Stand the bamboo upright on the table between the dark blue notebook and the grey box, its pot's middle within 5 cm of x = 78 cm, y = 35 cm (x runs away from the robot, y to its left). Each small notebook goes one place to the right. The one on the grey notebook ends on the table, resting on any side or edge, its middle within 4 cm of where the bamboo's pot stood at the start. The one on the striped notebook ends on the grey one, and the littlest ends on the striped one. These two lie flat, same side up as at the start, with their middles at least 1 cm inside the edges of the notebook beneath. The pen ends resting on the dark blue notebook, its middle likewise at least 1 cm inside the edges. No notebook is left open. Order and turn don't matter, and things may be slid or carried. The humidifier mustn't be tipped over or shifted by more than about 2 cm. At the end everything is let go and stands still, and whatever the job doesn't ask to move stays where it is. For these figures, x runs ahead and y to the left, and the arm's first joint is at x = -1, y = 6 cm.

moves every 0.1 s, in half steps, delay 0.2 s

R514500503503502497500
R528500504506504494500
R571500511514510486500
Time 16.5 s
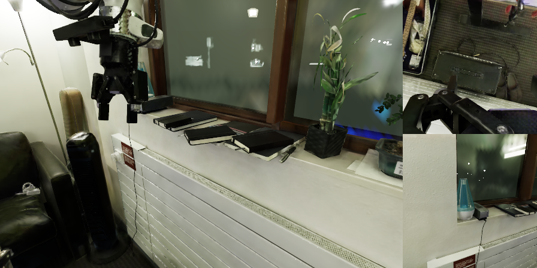C520 R456535360492596472415508552088e378453296

R605498515520516480500
R643498518527520473500
R665498519528524470500
R677496522531526469500
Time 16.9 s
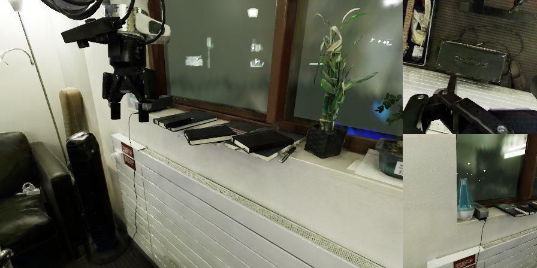C520 R468535363498598481418509557088e380453297

R678496524531526469500
R679496529531528469500
R678496532532528469500
R677496534534528470500
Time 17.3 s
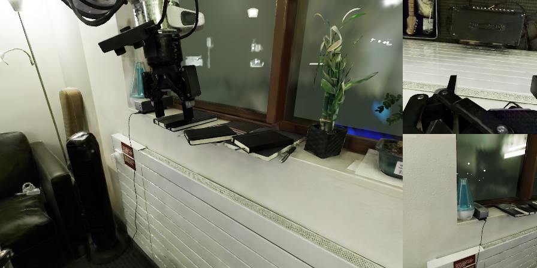C520 R493535365514599497427513568088e386453300

R678496532535526468500
R680496531535526468500
R681496529535528468500
R681496529534528470500
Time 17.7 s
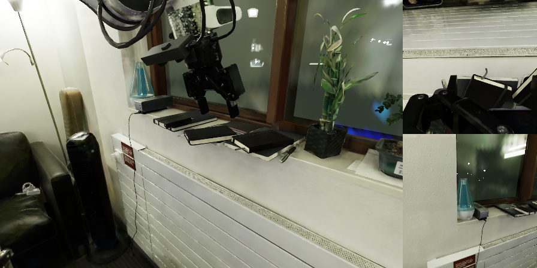C520 R519534369531594511438511578088e395455306

R683496528534526470500
R675496527532524471500
R667496526530522470500
R633496520521516476500
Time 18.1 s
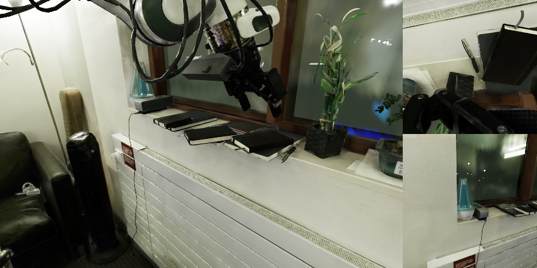C520 R543534373547585522451504587088e406459313

R605494517515512482500
R566492511509506488500
R540488508505502493500
R523488506504500495500
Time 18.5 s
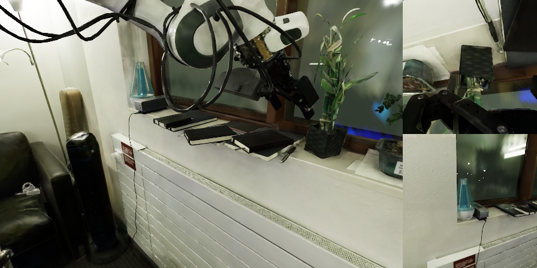C520 R559535375557578525458501591088e415463318

R514488503
R512492502
R511494500
R509496499
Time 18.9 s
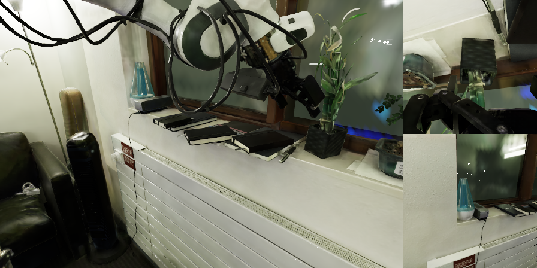C520 R560534376558577526459500591088e416464319

R506498500
hold
hold
hold
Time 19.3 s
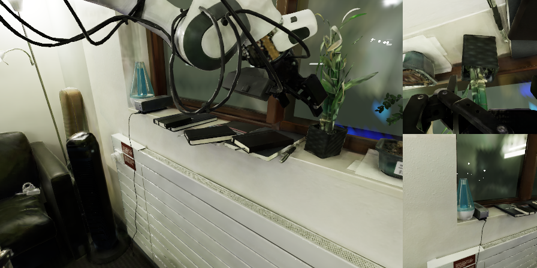C520 R562533376559577527459500591088e417465319

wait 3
R506508500500502500500
R512516502500504500500
R530538505500510500500
R548556509500516500500
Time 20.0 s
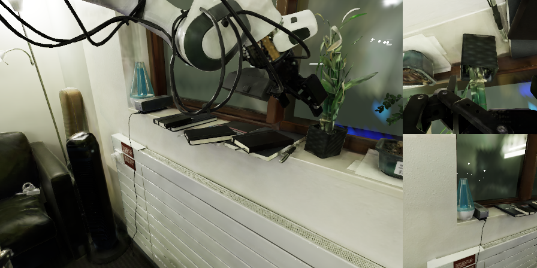C520 R562534376559576527458500591088e418466320

R564572512500518500500
R573580516500516500500
R574578520498512499500
R570572523499508497500
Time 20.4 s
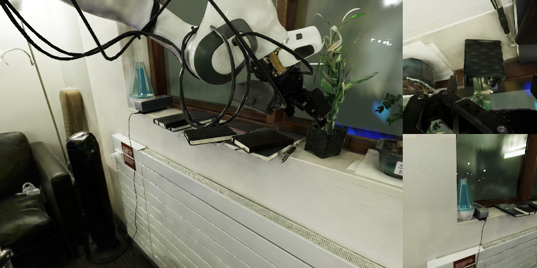C520 R568543377559577524463499593088e424470324

R563558521501506498500
R557546519
R543530516
R531516513
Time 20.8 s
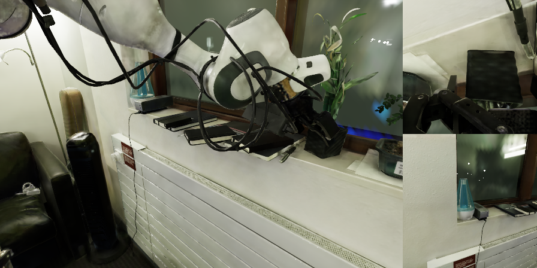C520 R576554380560577522465501594088e432479328

R519504511
R510498508
R504496508
R502496507
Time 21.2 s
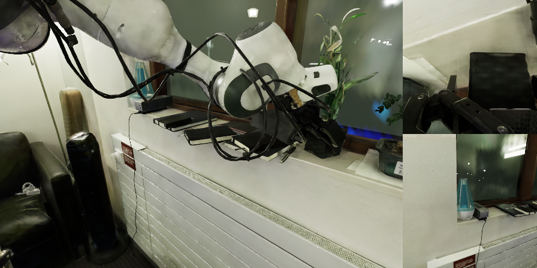C520 R580557381561577522465501594088e435483330

R500496506
R501498504
hold
hold
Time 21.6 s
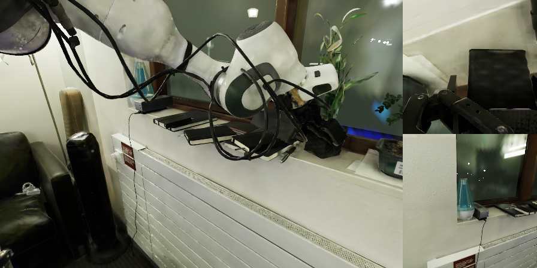C520 R580556381561576522466500594088e435483330

R497502501499502502460
R498502499497500501460
R498500499497500501460
R498500499497500501460
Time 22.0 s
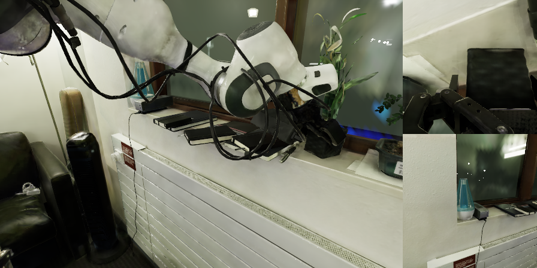C520 R581556381561576522467499594075e436483330

R496500499497500501460
R496500499497500501460
R496500499497500501460
hold
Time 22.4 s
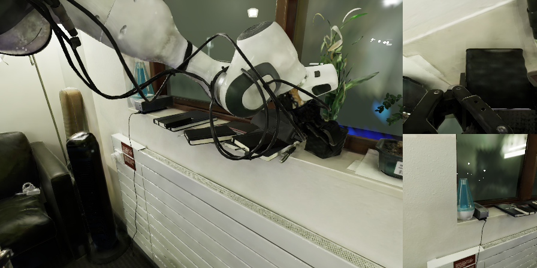C520 R581556381561576522467499594066e436483330

hold
hold
hold
hold
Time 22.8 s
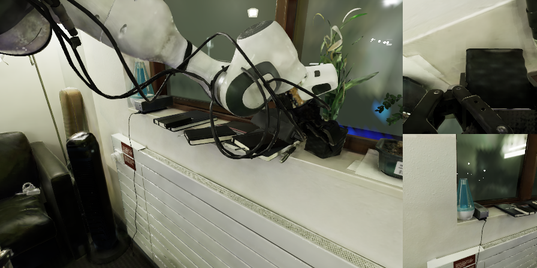C520 R580556381561577522467500594066e435483330

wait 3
R497492497
R496484494
R493458491
R488434487
R477408481
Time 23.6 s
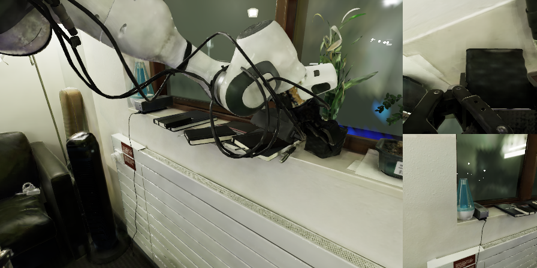C520 R580556381560577521467500594066e435483330

R465386479
R431386469504494495490
R395398460503488497490
R355418467503482497490
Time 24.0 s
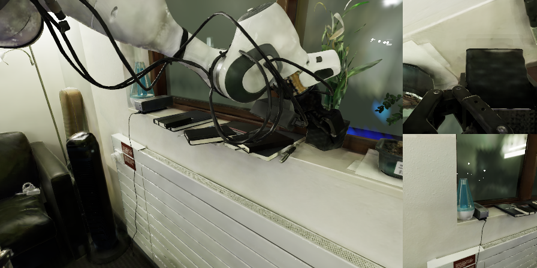C520 R578547379560578520467501594066e430477327

R327432480503478497490
R317446530504474495490
R319454571505474493490
R332462605505474491490
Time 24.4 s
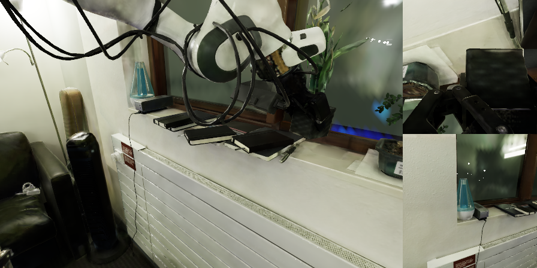C520 R560540375556579524460500592066e418466321

R347466623506476489490
R361466626508478490490
R370464625508480490490
R377462623509480488490
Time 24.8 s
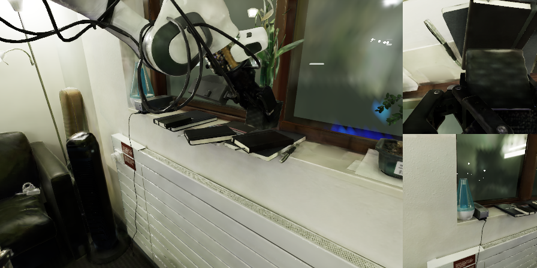C520 R536540393551580530448501586066e406460318

R381458623510482489490
R381458623510480489490
R380458625510480491490
R382458627512480491490
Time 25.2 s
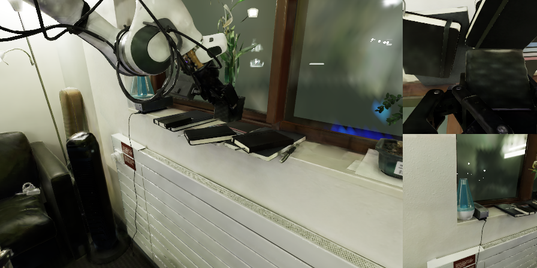C520 R516540412548580535440501580066e401458318

R381458629512480491490
R383458630511480493490
R384458632511480493490
R389458636511480493490
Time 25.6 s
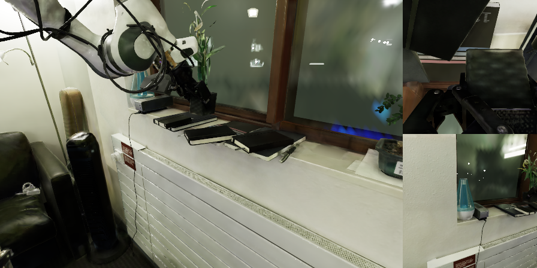C520 R497540431545580540432501573066e398458320

R395458643511480493490
R411464657510480495490
R424472668508482496490
R444478680508482496490
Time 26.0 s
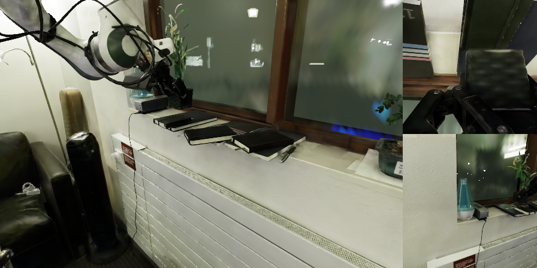C520 R478539449541579546424501565066e396459325

R457484689508482496490
R473496680510482497490
R484506669510484497490
R495520637510488497490
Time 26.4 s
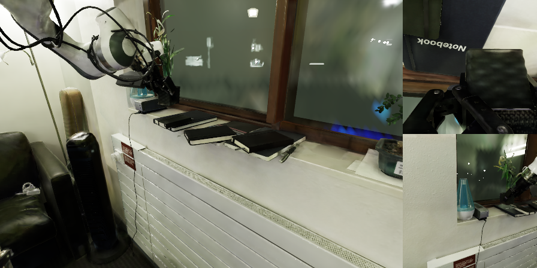C520 R467541471536579549419501558066e399465336

R502530607508492496490
R506522577508494496490
R509508558510496497490
R510484544510498497490
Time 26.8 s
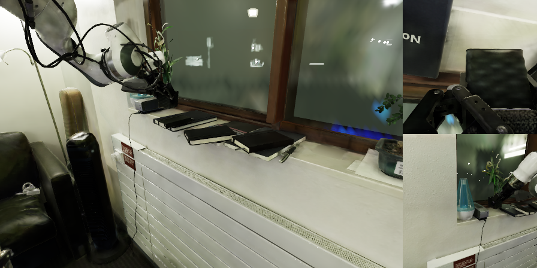C520 R465551485534580550416501555066e402472347

R509468535512498496490
R506460530512498496490
R505458527512500496490
R504460525511500498490
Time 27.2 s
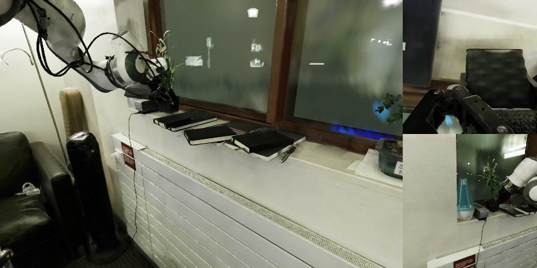C520 R465554487534580550416502554066e404475350

R502464524511500498490
R503470520510498497490
R501480515507498498490
R501492509
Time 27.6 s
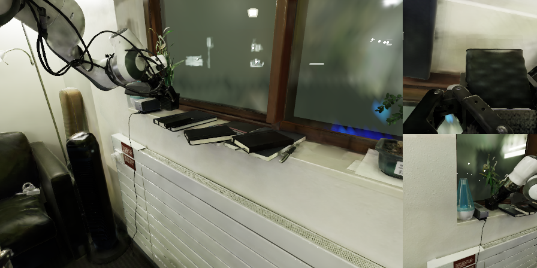C520 R466550489535578552416501554066e404476350

R501500504
hold
hold
hold
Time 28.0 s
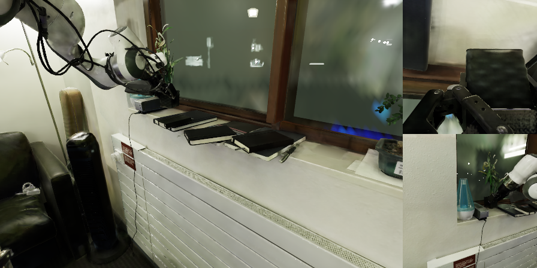C520 R466549491535577554416500554066e404476350

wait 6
R501506498
R501512498
R501524498
R501536498
